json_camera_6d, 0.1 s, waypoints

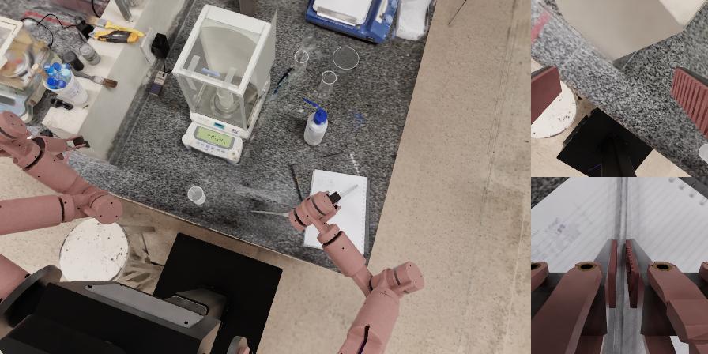R 234 76 1196, 46 -10 88, 58 79 -21, 7. L -578 -80 1085, 7 -4 100, 92 -38 -8, 81. Camera 1220, 0 -27 -96
{"right": {"position": [0.234, 0.076, 1.196], "rotation": [0.672, -0.612, -0.417, 0.581, 0.785, -0.214], "gripper": 0.007}, "left": {"position": [-0.578, -0.080, 1.085], "rotation": [-0.382, -0.924, -0.010, 0.921, -0.380, -0.084], "gripper": 0.081}}

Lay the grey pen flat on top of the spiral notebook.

{"right": {"position": [0.233, 0.077, 1.199], "rotation": [0.674, -0.611, -0.416, 0.581, 0.786, -0.212], "gripper": 0.030}, "left": {"position": [-0.578, -0.081, 1.085], "rotation": [-0.382, -0.924, -0.011, 0.921, -0.380, -0.084], "gripper": 0.081}}
